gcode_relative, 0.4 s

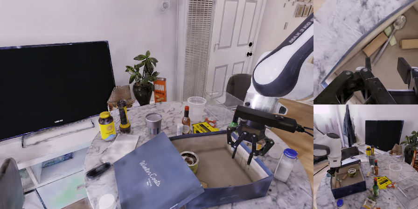R 366 126 174, -3 34 -94, 97 25 6, 44. Camera 265 607 583, 65 -62 -44, -70 -72 -2

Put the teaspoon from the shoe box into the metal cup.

G91 G1 X8.1 Y-8.0 Z-39.8 A4.4 B2.3 C-11.0 S43.9
